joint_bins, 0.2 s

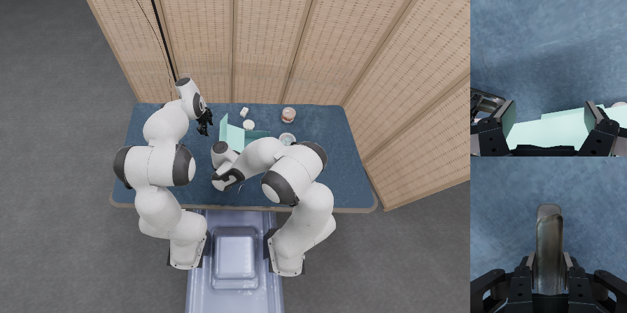R joints 33 14 13 -142 -9 157 42, 331 100 69, 2 1 -100, -55 -83 -2, 25. L joints -4 4 3 -125 -19 125 -114, 527 184 230, -5 -25 -97, 98 -20 0, 65. Camera -144 12 1230, 46 2 -89, 6 -100 1

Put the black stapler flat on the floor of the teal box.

123 100 125 126 143 103 95 1 128 128 128 128 128 128 128 195
